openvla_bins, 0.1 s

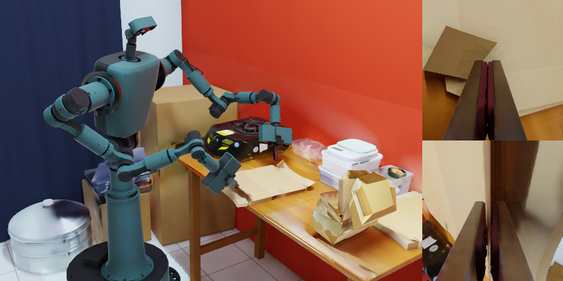R 97 179 1835, 52 48 70, -64 77 -5, 2. L 291 80 2046, -2 97 -26, -93 -11 -36, 0. Camera 843, 0 -94 -34

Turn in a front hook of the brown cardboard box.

128 128 128 128 128 128 0 127 125 131 128 128 128 0
